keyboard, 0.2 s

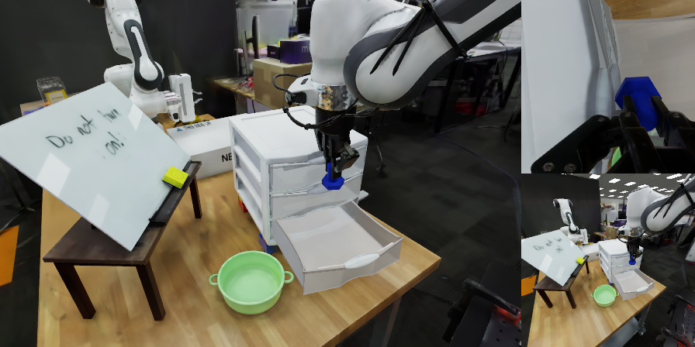R 148 317 563, 11 97 20, 34 16 -93, 23. Camera 594, -2 49 87, 100 4 0

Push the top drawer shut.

> d10 f12 s26 i1 e9 j2 x23
